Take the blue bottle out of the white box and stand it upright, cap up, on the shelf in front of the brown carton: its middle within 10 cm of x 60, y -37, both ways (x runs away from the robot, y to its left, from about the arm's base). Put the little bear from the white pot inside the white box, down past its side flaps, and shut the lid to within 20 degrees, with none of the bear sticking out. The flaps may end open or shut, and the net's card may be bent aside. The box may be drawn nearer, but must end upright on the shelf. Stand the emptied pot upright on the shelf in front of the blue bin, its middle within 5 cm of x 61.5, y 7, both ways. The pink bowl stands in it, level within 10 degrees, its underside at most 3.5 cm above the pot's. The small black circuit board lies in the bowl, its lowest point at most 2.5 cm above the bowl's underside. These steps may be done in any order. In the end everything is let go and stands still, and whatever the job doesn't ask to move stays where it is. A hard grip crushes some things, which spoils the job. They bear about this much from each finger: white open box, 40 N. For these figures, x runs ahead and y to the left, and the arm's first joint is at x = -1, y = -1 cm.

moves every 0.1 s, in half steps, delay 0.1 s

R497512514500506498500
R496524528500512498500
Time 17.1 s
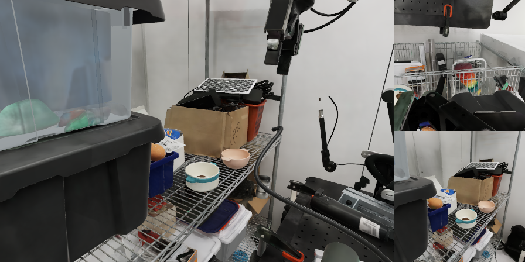C518 R534508363482597484446477419088e651428318

R489556567502528494491
R482582605503542490491
R478610637503552486485
R474624652503558484493
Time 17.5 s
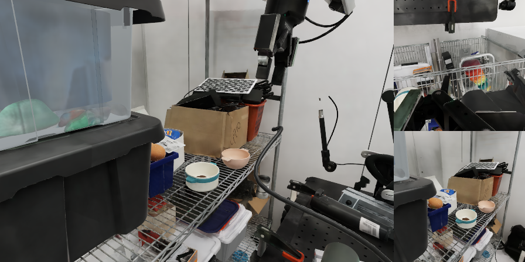C518 R533517374482598488433479429078e644426322

R470632660503562482487
R468632662504564480493
R462628662504564480487
R457626663503564482493
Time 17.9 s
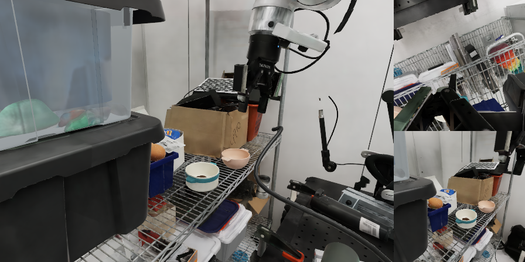C518 R531537396487599494413486453063e625423333

R455628665503564482487
R455630667503564482493
R455630665503562484487
R457630665503560484493
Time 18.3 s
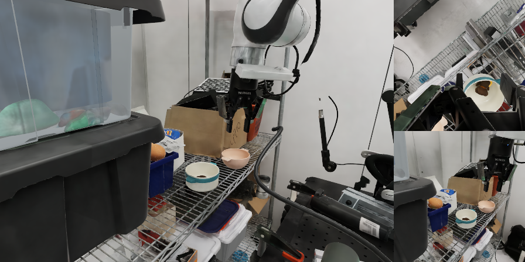C518 R527555418494600499402494483049e606427351

R458628653503550488492
R457624641503540490500
R459614617503526492500
R460606599504514494500
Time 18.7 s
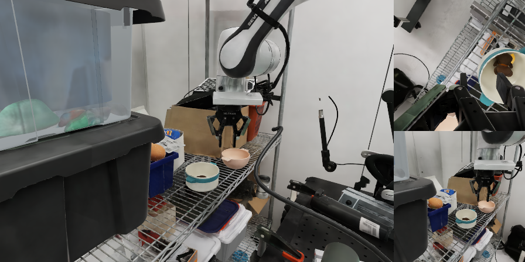C518 R523574436499600499400499504041e590438367

R468580574504508496500
R474556558504504498500
R483528541
R490508531
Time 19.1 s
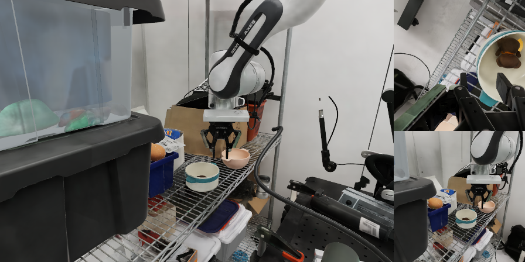C518 R520586443500600499400500506041e583447375

R494496524
R497494518
R499494516
R501498512
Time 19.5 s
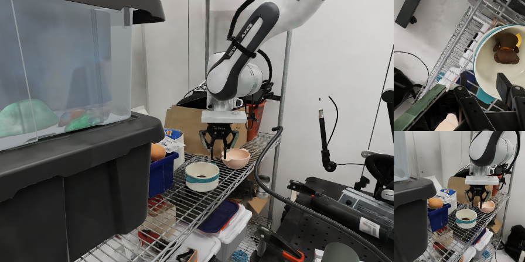C518 R519585445500600500400500506041e582448376

R501500508
hold
hold
hold
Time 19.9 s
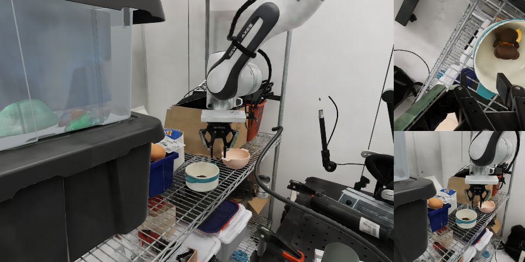C518 R519585446500600501400500507041e582448376

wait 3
R500512494
R499526490
R499544488
R499558488
